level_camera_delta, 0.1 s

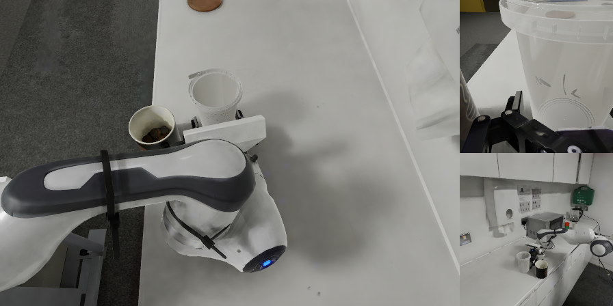R -34 513 355, -24 30 92, 97 1 25, 88. Camera 546, 0 89 45, 100 0 0

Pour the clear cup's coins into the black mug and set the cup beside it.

R502490501501501499500
